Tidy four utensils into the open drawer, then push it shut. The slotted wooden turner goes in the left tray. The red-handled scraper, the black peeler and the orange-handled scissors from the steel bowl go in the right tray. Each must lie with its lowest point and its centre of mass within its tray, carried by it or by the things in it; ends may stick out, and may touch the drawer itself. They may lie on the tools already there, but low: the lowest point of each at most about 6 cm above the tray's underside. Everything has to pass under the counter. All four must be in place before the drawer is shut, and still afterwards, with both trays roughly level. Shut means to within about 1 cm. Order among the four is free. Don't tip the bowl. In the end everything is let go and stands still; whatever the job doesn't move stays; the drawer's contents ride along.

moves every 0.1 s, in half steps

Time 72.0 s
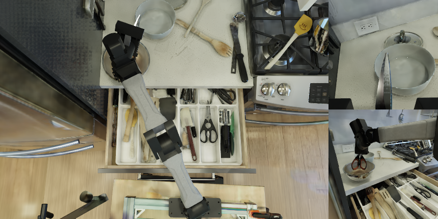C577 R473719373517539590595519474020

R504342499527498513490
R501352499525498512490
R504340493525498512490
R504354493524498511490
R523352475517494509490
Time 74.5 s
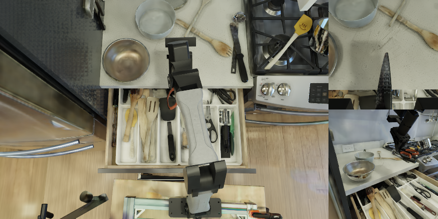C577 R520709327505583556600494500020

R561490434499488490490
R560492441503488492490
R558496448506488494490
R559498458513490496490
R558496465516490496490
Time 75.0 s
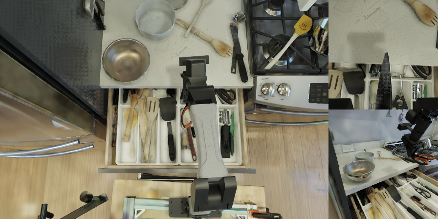C577 R533717312507588547600491503020

R556496469518490496490
R554496473520490498490
R554498473521490496490
R557500473520490495490
R557502473520490495490
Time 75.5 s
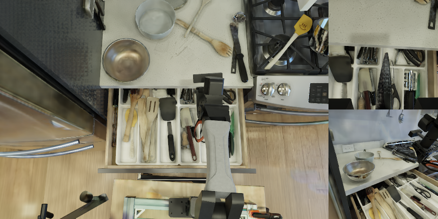C577 R544724300506589545600491503020

R556504475519490493490
R556508475519490493490
R551514479519488493490
R551522482519488493490
R544530488520488492490
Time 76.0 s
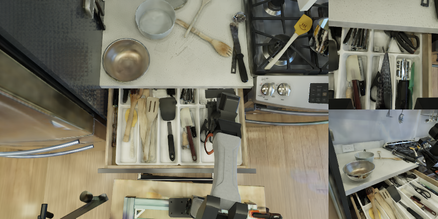C577 R554734290506590544600492503020

R540538495519488491490
R532542505521488491490
R529546516521490491490
R523554525521492491490
R520562530519492491490
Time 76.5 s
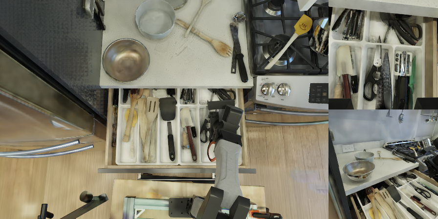C577 R558748285505589545599491505020

R516570529517492492490
R515570530517494492490
R518568533520494492490
R517566536520496492490
R519536537521496491490
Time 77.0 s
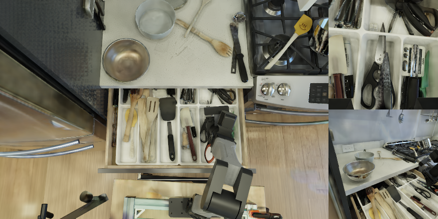C577 R558767284504590543599492506020

R517530539521496491490
R517524539521496491490
R516528534519496491490
R512526524514496492490
R511518523513496493490
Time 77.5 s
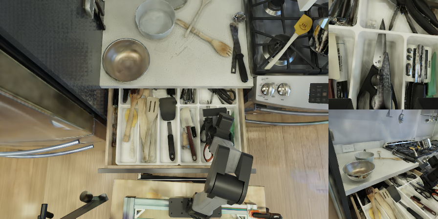C577 R558775285505589546599491506020

R512512524514496492490
R512508524513496493490
R511502520513496493490
R511502517510496493490
R511502517510496493490
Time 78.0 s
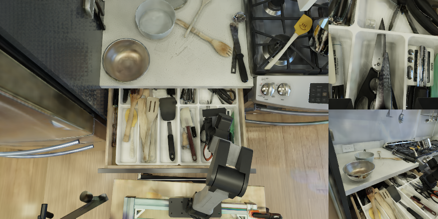C577 R559779287506588548599490506020

R509502516510496493490
R508504514509496495490
R508506514510496493490
R508504514509496495490
R510498513509496495490
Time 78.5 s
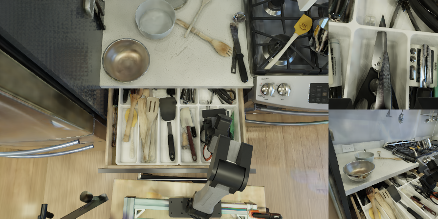C577 R559781286506588548599490506020

R508492514509496495490
R509490516510496493490
R509490516510496493490
R508492514509496495490
R508492512507496496490
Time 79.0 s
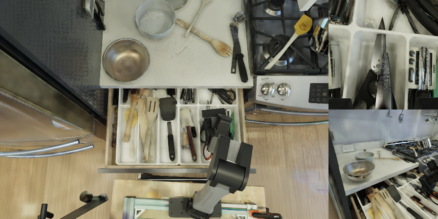C577 R559781288506586550599489507020

R507494507504498496490
R504496504
R501496501
hold
hold
R500498500500500500514
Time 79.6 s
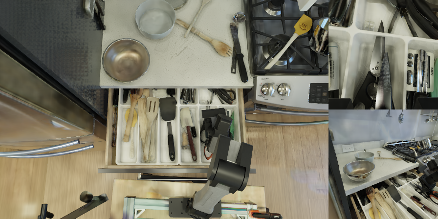C577 R560781288507586551599488508020

R501498501500500500511
R501498501500500500510
hold
hold
hold
